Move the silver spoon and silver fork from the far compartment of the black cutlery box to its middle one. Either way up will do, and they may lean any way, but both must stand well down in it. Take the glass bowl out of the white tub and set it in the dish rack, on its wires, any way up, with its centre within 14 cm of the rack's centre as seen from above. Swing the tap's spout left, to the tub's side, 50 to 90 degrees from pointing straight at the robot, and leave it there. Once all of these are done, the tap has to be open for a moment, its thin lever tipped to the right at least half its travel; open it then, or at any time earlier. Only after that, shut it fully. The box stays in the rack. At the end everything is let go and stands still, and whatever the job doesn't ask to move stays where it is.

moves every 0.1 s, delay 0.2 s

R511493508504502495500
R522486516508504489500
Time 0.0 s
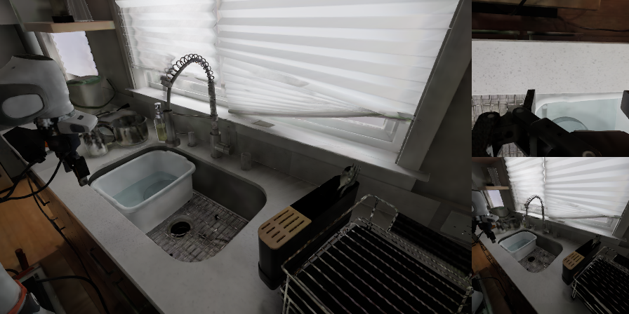C531 R375606393487599503422488561084e340514281

R532479522512506484500
R538475524514507482500
R540472523514508480500
R541472522514509480500
R540473522514509480500
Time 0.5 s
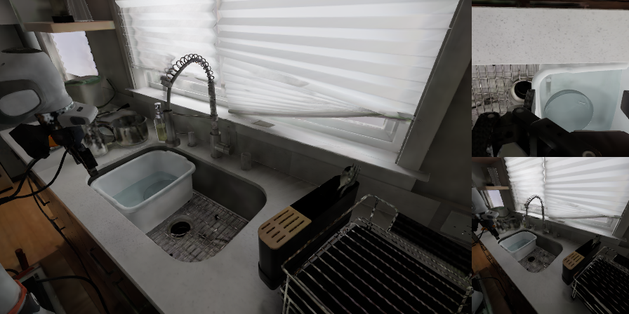C531 R383601400500599515423491563084e338515281

R540474522514509480500
R541475521514509480500
R541476520514509480500
R541476519514509480500
R541476519514509480500
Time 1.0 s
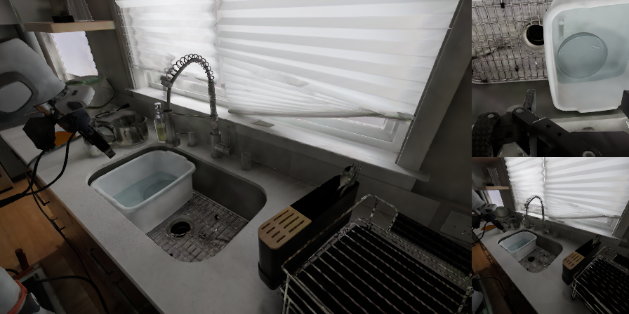C531 R397591411524592531427496568084e331517282

R541476519514509480500
R539477518514508481500
R529484512510507485500
R525487511508506488500
R522488510508505489500
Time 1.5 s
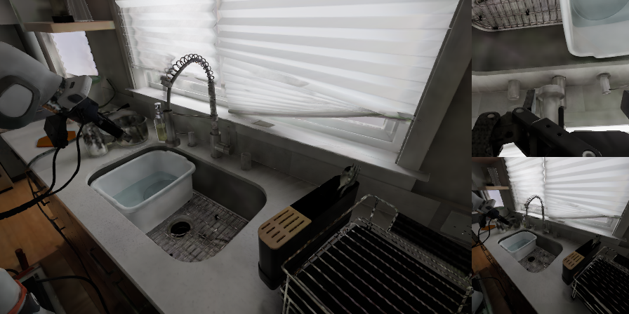C531 R410582419547577543433499574084e324518289

R521488510507505490500
R520491509506504491500
R515494506505503493500
R513495506504503494500
R511496505504503495500
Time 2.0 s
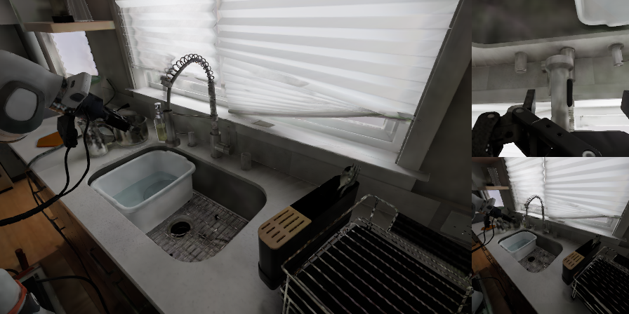C531 R417577423558567547437500577084e319519296

R511495504503503495500
R511495504503503495500
R511495505503503495500
R510495505503502495500
R508496504503502496500
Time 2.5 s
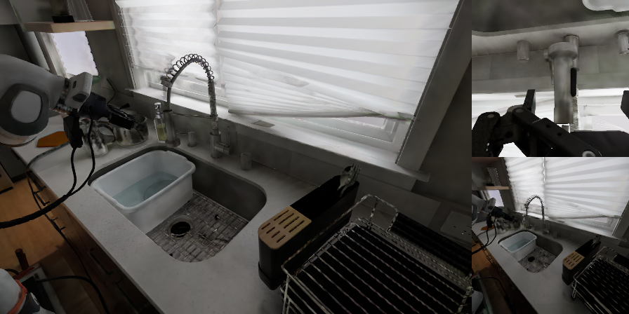C531 R420575425562562548439500579084e317519301

R506497502502501497500
R504498501
R503499501
R503499501
R503499500
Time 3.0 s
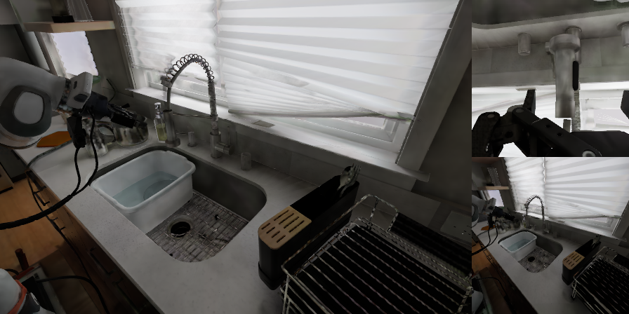C531 R422574426564559549439500579084e315519303

R503500500
R502500500
hold
hold
hold
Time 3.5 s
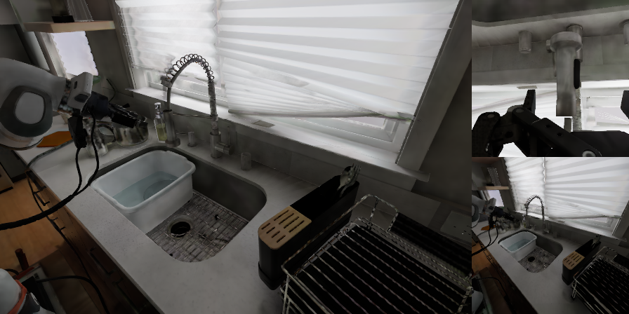C531 R423574426565558549440501580084e315520304

hold
R510507508
R520514517
R529521524
R535525530
R536525535
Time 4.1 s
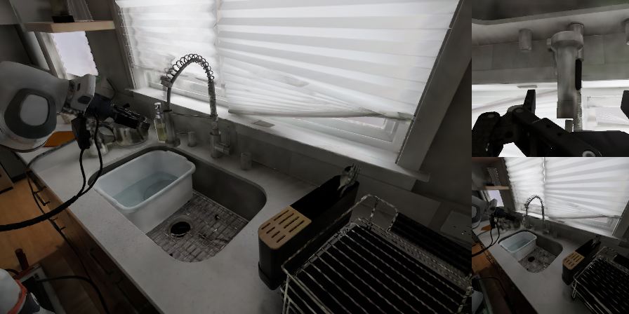C531 R425576428566557549440501580084e316519309

R534522536
R527519536
R521516536
R504509536501500502500
R491502536501501501500
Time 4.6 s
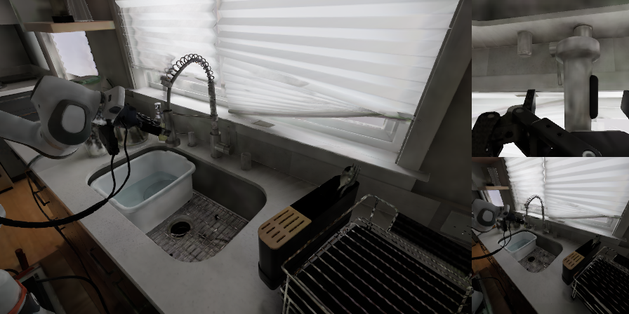C531 R437586436566557548440502580084e324514328

R479496539501504500500
R472494540500506500500
R471492539499509499500
R471491543500509498500
R472490545500510498500
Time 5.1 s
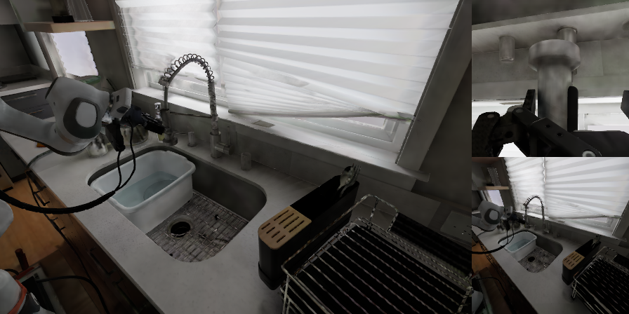C531 R433590449566559547442500581084e326516338

R475489546500510498500
R479489549500510498500
R482489551501510498500
R485488553501510498500
R489488555501510498500
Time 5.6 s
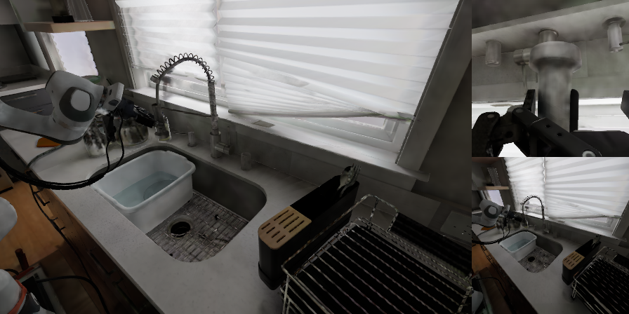C531 R424590463570560540450501587084e318524346

R491489557501510498500
R493489558501509498500
R496489558501509498500
R498489555501508498500
R499490550501507498500
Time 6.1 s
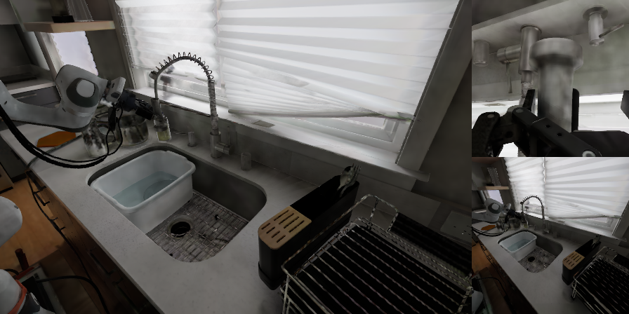C531 R421590480574559532460501592084e317533358

R499490544501506499500
R497490536501504499500
R496490531501503499500
R495491527501503500500
R494491525
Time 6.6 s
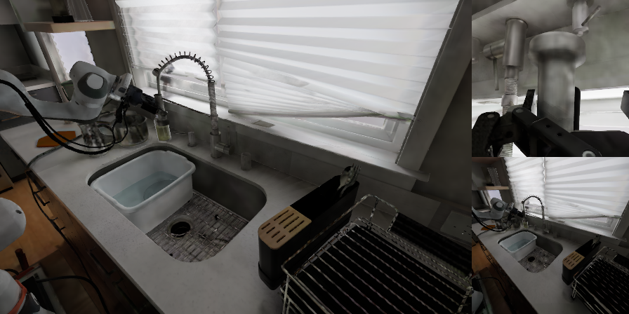C531 R423590493577558526468501595084e321541370

R494491523
R494491522501502500500
R494491521
R494491520
R493491519
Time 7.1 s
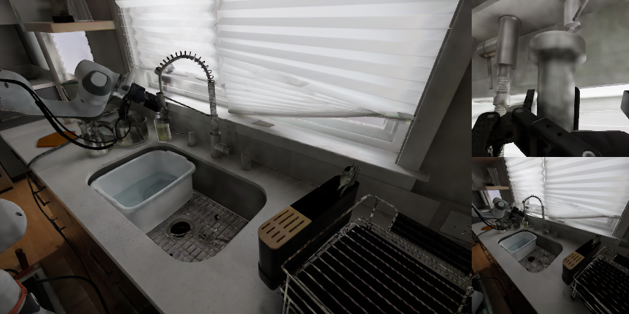C531 R424590498578558523470502596084e324544374

R492491515
R492491512
R491492510
R491492509
R491492509
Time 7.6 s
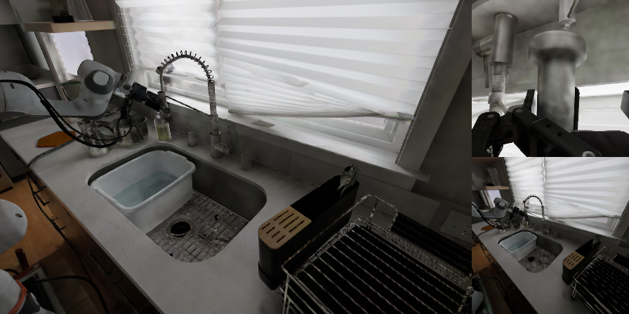C531 R425590500579557523471502596084e326546377

R491492509
R491492508
R492493505
R494495502
R496497500
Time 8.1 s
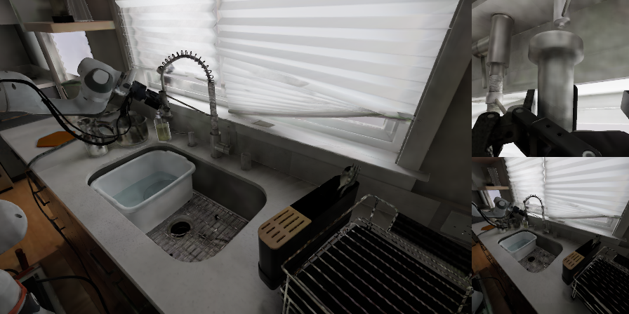C531 R423589502578558523472500596084e326547378

R498498499
R499499498
R500499498
R500499498
R501500498
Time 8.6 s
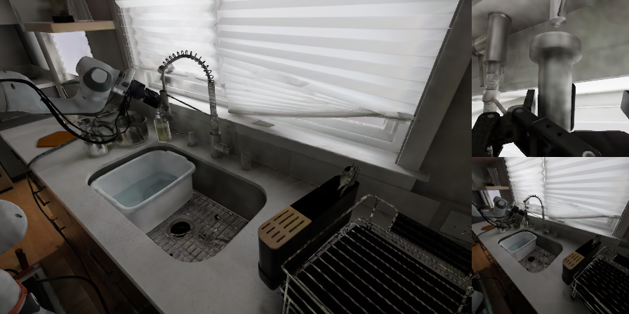C531 R422588503578558523471501596084e326547378

R502501498
R502501498
R502501498
R502501498
R502501498
R498497490
R493492482
R476481475500501501500
R460473471
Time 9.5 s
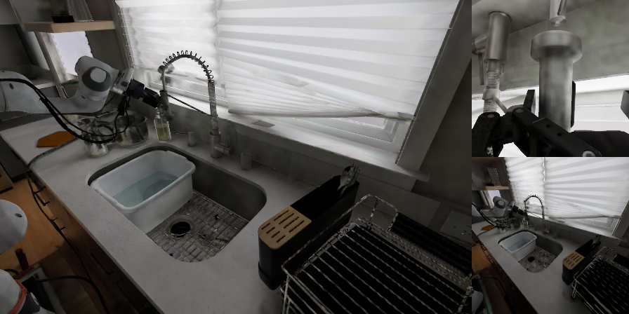C531 R422587503578557523471501596084e325547376

R455485465501505507500
R457501460502508512500
R467515459503511515500
R478527460505513517500
R485535461506515518500
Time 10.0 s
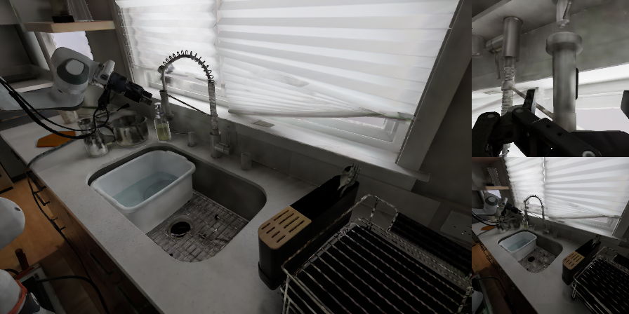C531 R408579494578559522474499597084e316543367

R487540461506516519500
R486542460506516519500
R484542460506516519500
R482542459506516520500
R481542459506517520500
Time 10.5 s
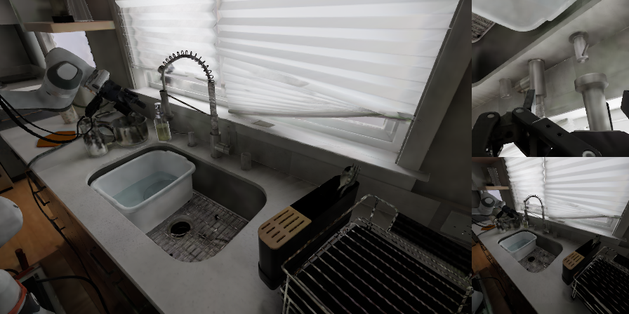C531 R401590482568571515491488599084e312540360

R481542459506517520500
R480542460506517520500
R480542460506517520500
R479543459506516520500
R478543460506516520500
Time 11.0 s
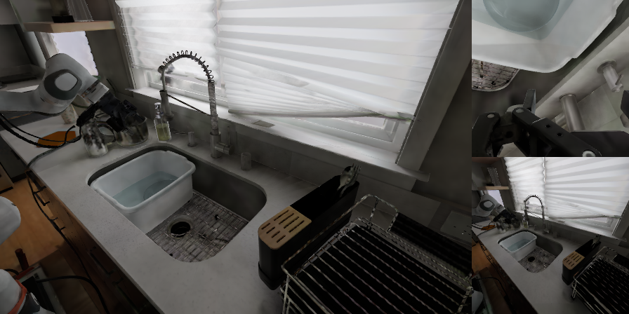C531 R395603470555583511512480597084e310536354

R478543461506516520500
R479543462506516520500
R480545464506516519500
R481546466506515519500
R483549469505514518483
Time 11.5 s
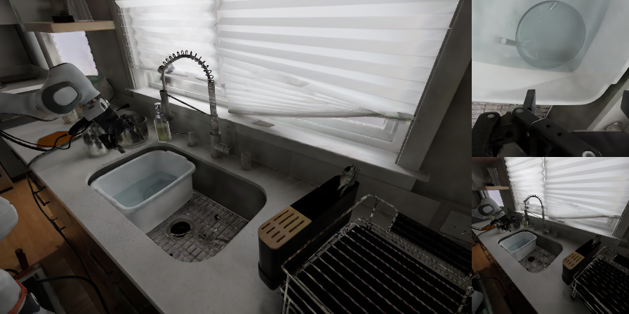C531 R389616457537592509534477591084e310531348

R484550473505513517483
R485550477504512515484
R486541483503510512495
R488536487502508510483
R490532492501507508483
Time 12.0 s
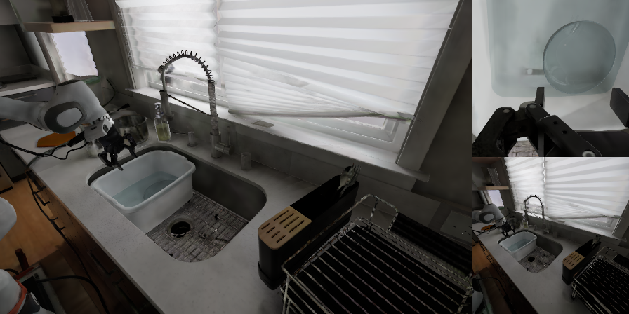C531 R386631448522597512551478583067e314527345

R491530494501506508485
R492527495501505507495
R492523496501504506500
R491520496500503506500
R490519497500503505500
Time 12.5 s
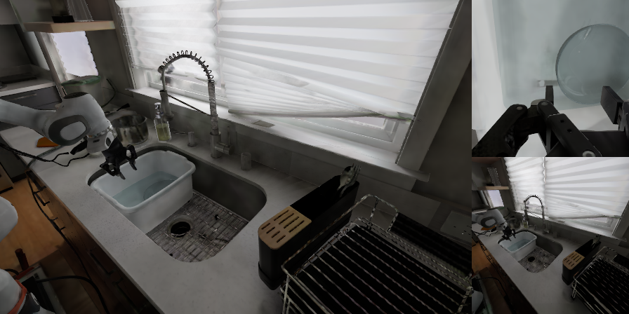C531 R385639445516598513558480579050e316525347

R490518497500502505500
R491518497500502505500
R491516497500502505500
R492513498500501504500
R492510498500500504500
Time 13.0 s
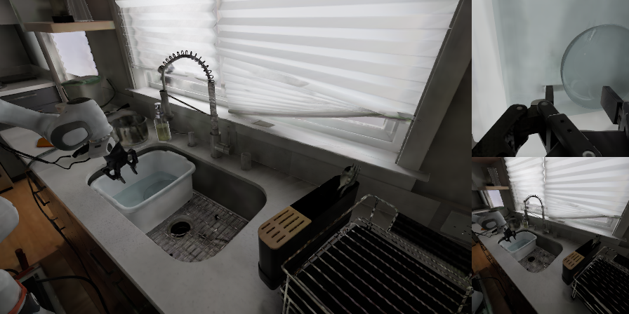C531 R385643444514598514561481577050e318525348

R491508499500499503500
R491508499499499503500
R490508499499499503500
R492507499
R495504499
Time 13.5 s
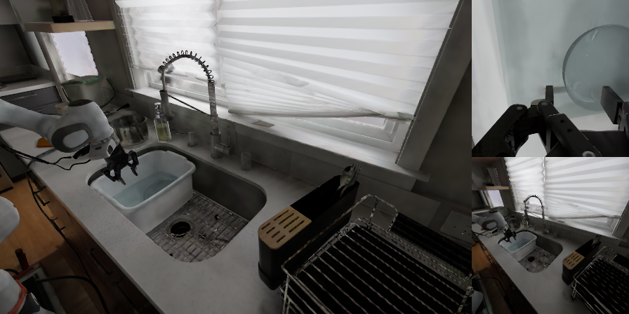C531 R384645444513598514562481576050e319525349

R498501499
hold
hold
hold
R502500499
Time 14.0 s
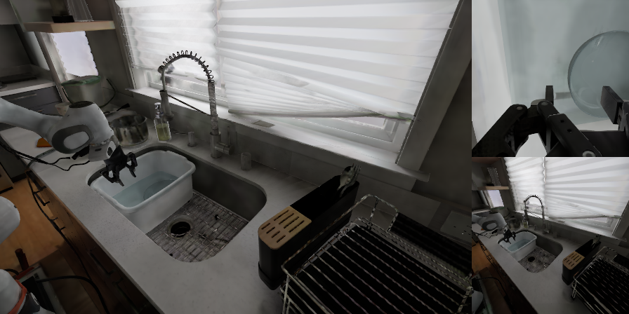C531 R382646444510599514562483576050e321524349

R502500499
hold
hold
hold
hold
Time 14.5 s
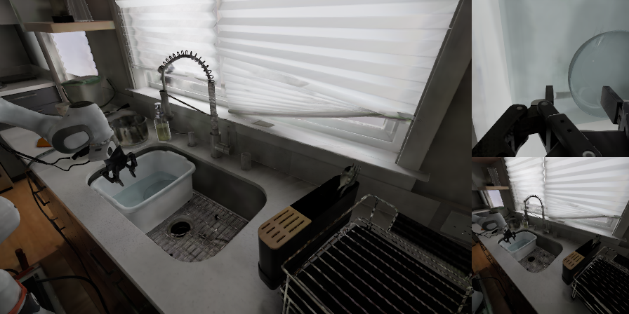C531 R382646444510599514562483577050e321524349

R506514502500502500500
R511528504500504500500
R515540507500505500500
R517545510501506500500
R518547514501505499500
R518547515501505499500
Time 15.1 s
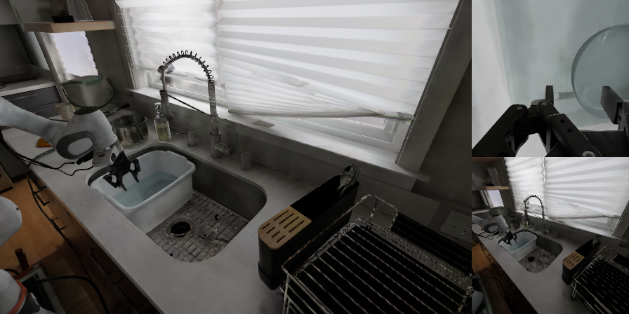C531 R385653443510599513564484575050e322526354

R515548516500503499500
R512546516
R509541516
R506535515501501499500
R504526514
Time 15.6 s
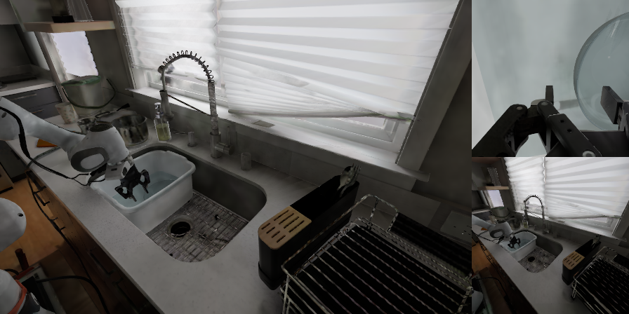C531 R390669445510599511568485572050e324535366

R503522513
R502518512
R501516512
R501515511
R501514511
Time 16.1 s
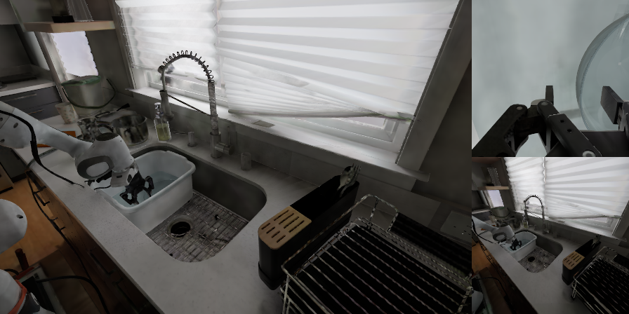C531 R392678446511599511569484571050e323542372

R501514511
R501514510
R501512510
R500509509
R500506509
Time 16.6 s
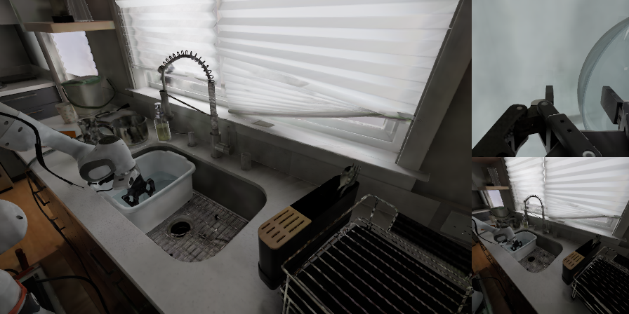C531 R392682447511599511569484571050e323545374

R499504509
R499504509
R499504509
R500504507
R500503505
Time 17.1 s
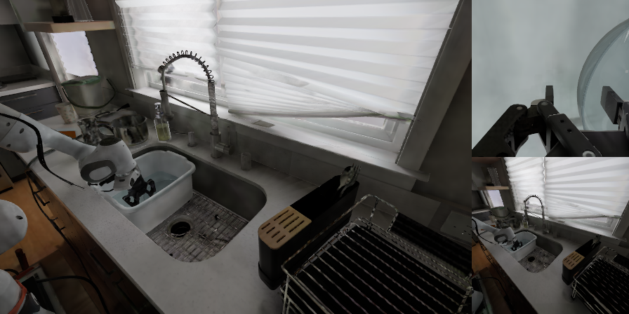C531 R392683448511599511569484571050e323546375

R500502502
hold
hold
hold
hold
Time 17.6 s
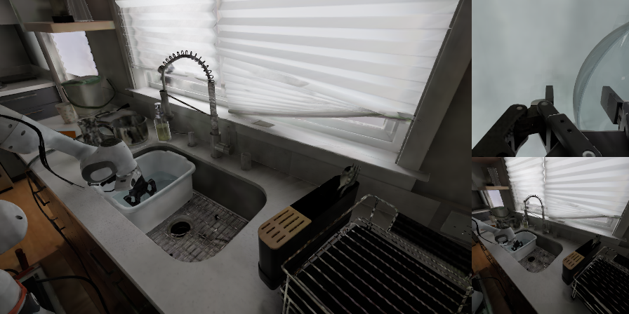C531 R393684449512599512568483571050e323548376

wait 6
R499499499500500500460
R499499499500500500460
R499499499500500500460
R499499499500500500463
R499499499500500500473
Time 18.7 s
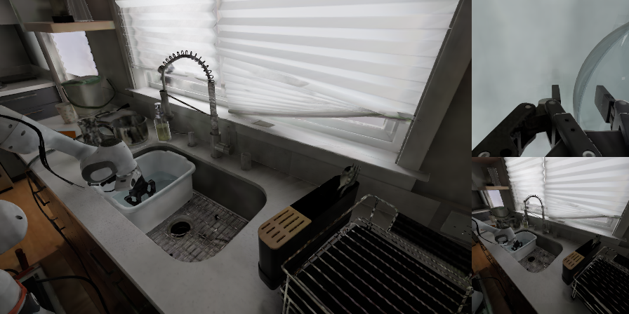C531 R393684449512599512568483571033e323548376

R499499499500500500482
R498500498500500500488
R497502497499500500489
R497502497499500500489
R498502497
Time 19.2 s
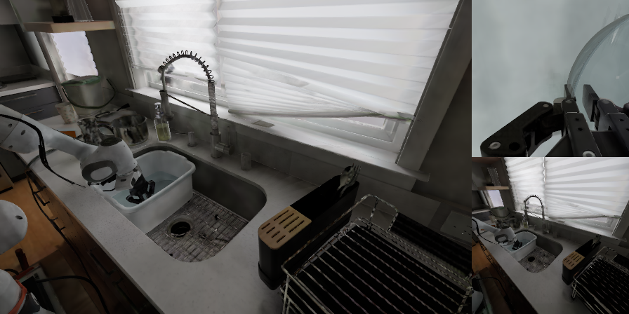C531 R393683450512598513568482571012e323548376

R498502497
R499502496
R499502496
R499485496
R498467496
R495443496
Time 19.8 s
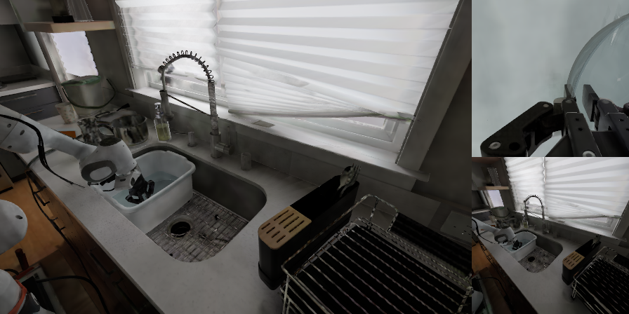C531 R392683450512598513568482571012e322547375

R491425496500501501491
R491415496502501501494
R494409497505502499500
R499430500506502499500
R504431500509502496500
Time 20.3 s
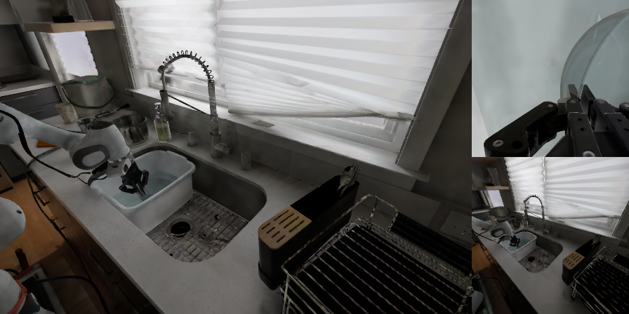C531 R390665448513599511566483573005e318539365

R509429499510502493496
R515418500512503489496
R515410502515502488496
R520412498514503488496
R528415494514503488496
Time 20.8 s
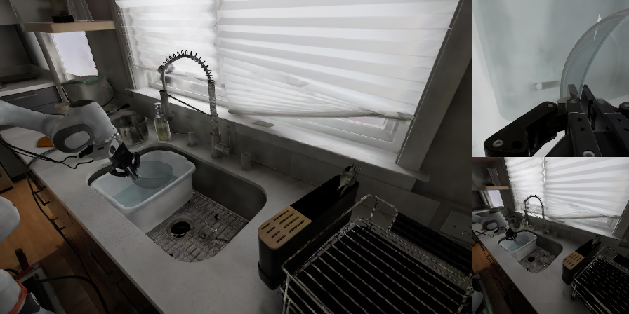C531 R390641445518597518566474571005e314529349

R540427488511505489496
R548435484509506489496
R552446481506506491496
R551453480504505492496
R549457480503504492496
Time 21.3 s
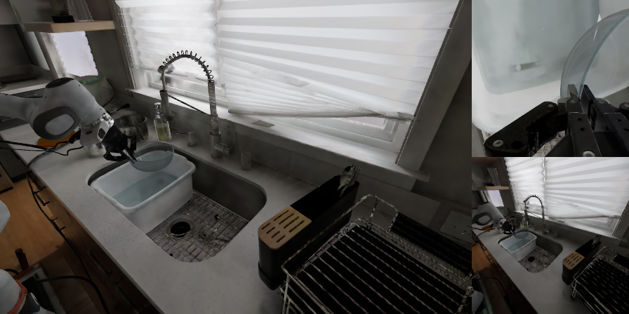C531 R398619440525593528566463565005e312524334

R548458481503503493496
R547458481503503493496
R547457481503503493496
R548457480503503493496
R549457480502503493496
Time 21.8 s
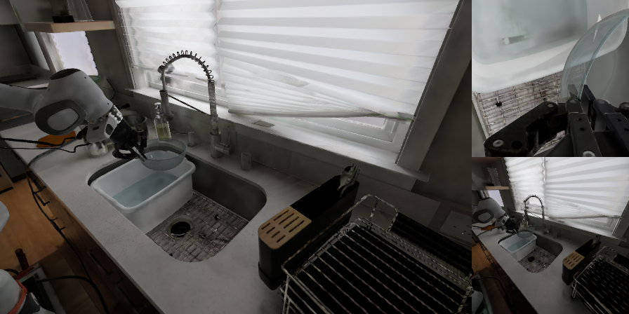C531 R412611430527592527569462561005e313523332

R550457479502503493496
R551457479502504493496
R551456478502504493496
R551457478502504493496
R550457478502503493496
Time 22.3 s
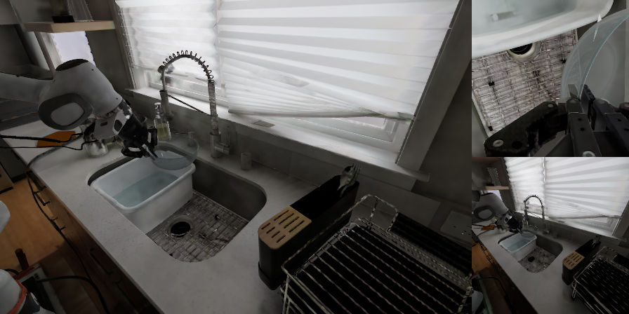C531 R426604421529592527572461558005e315521332

R550456479502503493496
R550456480502503493496
R551455480502503494496
R552454481502503494496
R552454482502503495496
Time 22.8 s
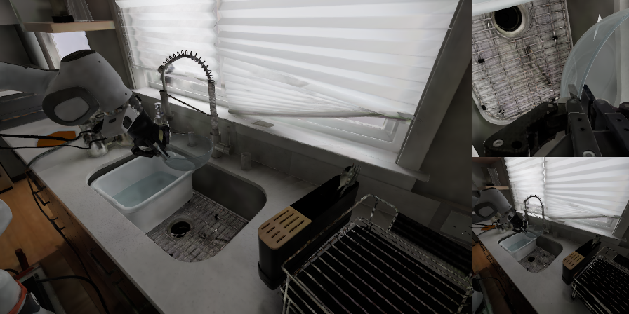C531 R439598410531591525574460554005e318519334

R553453482502503495496
R553453481502503495496
R553453480501503495496
R553453480501503494496
R553453479501504494496
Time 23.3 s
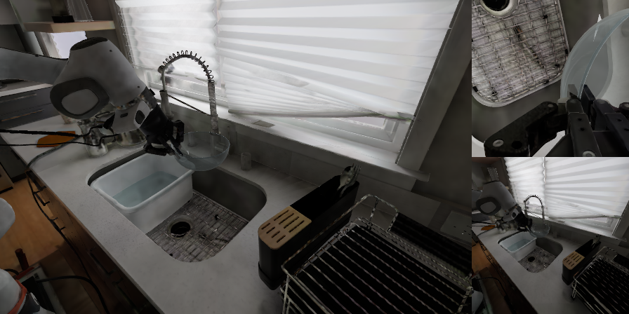C531 R453591401533591524576459551005e324516336

R553453479502504494496
R553452478501503495496
R554452477501503495496
R554452476501503495496
R554452475501504494496
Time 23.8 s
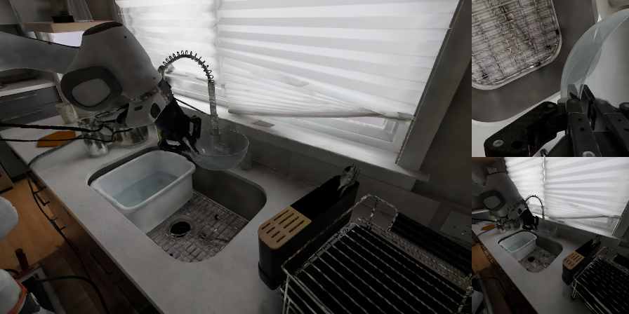C531 R467585392534591522578459547005e332513338

R554452474501504494496
R553453474501504494496
R552454471501504494496
R552455469501504494496
R551456467501505494496
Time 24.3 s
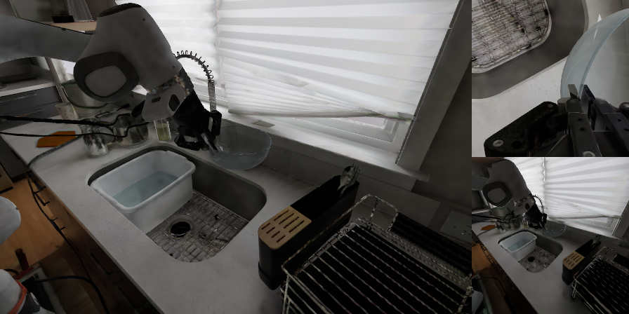C531 R481578382535591521580459543005e342509338

R551457465501505495496
R550459463500506495496
R549459462500506494496
R547461459500507494496
R545462458501508494496
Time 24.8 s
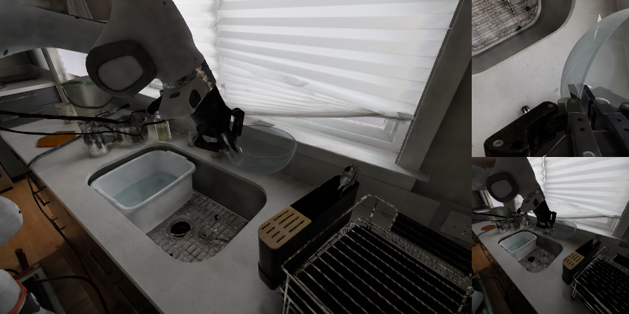C531 R494573371537591519582459539005e352507336

R544463457501508494496
R543465455500509494496
R542466453500510494496
R542467453500511494496
R541467452500511494496
